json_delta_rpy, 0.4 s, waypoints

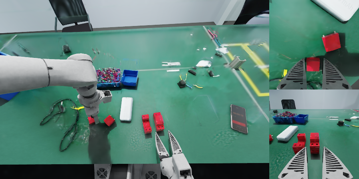R 401 -222 59, 85 14 -50, 17 -99 0, 53. L 490 153 25, -12 21 -97, -87 -49 1, 59. Camera 305 -114 630, 53 6 -85, 5 -100 -5

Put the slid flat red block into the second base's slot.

{"right": {"position": {"x": -0.2, "y": 0.1, "z": -0.1}, "grip": 0.45}, "left": {"position": {"x": 1.7, "y": 0.6, "z": -6.1}, "rotation": {"roll": 0.1, "pitch": -0.1, "yaw": -0.4}, "grip": 0.34}}
